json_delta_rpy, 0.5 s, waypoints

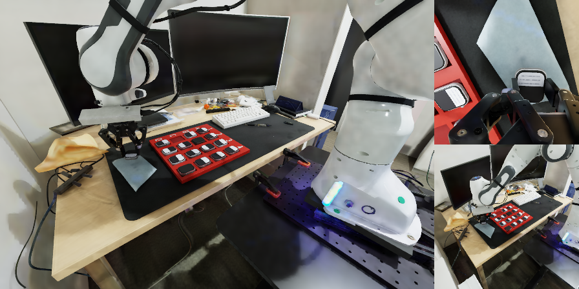R 537 352 50, -1 1 -100, 50 87 1, 40. Camera -3 475 368, 61 -60 -52, -70 -72 1

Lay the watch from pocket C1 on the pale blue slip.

{"arm": {"position": {"x": 5.0, "y": 12.3, "z": -21.3}, "rotation": {"roll": -0.6, "pitch": -0.5, "yaw": 16.9}, "grip": 0.31}}
